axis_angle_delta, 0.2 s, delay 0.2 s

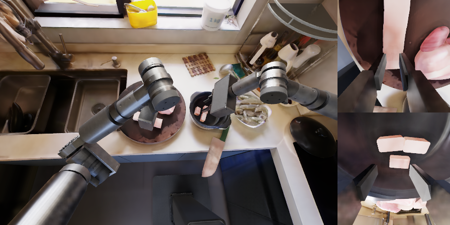R 531 -38 73, 11 36 -93, -96 29 0, 44. L 468 202 101, 2 5 -100, 96 -29 0, 17. Camera 249 172 654, 40 -6 -92, -4 -100 5

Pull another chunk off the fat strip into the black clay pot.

right position: -1.3 3.7 7.8; rotation: 0.48 -0.75 -0.46 0.5; gripper: 5.2
left position: 0.0 0.0 0.0; gripper: 1.6
